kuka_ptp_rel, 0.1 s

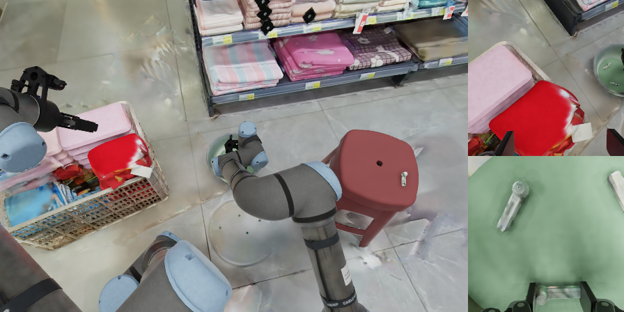R joints -54 -150 -75 -45 90 -63, 681 77 21, 0 0 -100, 99 14 0, 45. L joints -23 -66 -103 -89 64 64, 374 486 604, 48 0 -88, 0 -100 0, 87. Camera 87 -38 1171, 47 14 -87, 28 -96 0

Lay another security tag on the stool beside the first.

R: PTP_REL {A1 0.06, A2 1.30, A3 -0.29, A4 -1.02, A5 0.00, A6 0.05}
R: GRIP(5.5)
